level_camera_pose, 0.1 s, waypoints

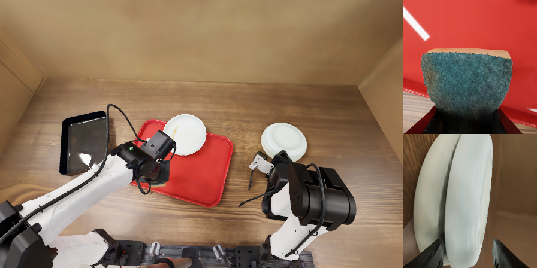R 306 749 317, 40 36 85, 14 -93 33, 40. L -151 689 226, -1 98 20, 100 0 2, 39. Camera 797, 0 87 49, 100 1 0
R577687329540536585514407533040 L462672307499598520600500502039

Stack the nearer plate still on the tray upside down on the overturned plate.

R573684322539545580524411538030 L462672307500598521600499502037
